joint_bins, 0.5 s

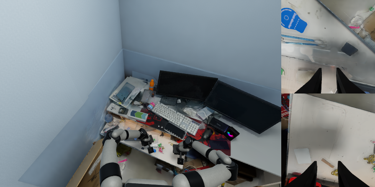R joints -62 63 -87 -96 -60 -39 -34, 326 -269 98, 0 -1 -100, 9 100 -1, 26. L joints -67 9 -99 -70 -18 -7 -50, 398 -19 58, -1 -2 -100, -36 93 -1, 19. Camera -56 48 1259, 65 1 -76, 5 -100 3

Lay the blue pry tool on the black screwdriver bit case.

128 128 128 128 128 128 128 77 130 100 125 141 102 96 129 54
